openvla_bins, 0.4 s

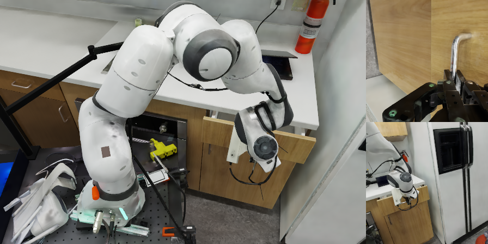R 299 104 1106, 17 9 98, 21 -98 5, 9. Camera 875, 0 -70 -72

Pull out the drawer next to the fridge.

108 178 80 128 128 128 0
